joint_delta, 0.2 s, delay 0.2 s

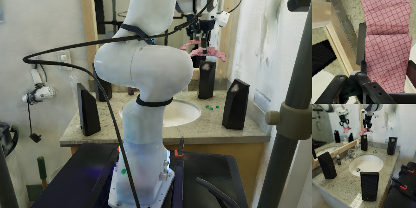R joints -16 25 1 -93 0 134 -94, 719 -194 288, 27 -7 -96, -94 20 -28, 60. Camera -564 -122 526, 90 14 -40, 15 -99 0

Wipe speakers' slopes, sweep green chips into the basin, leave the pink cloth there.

R506503482352492760547460
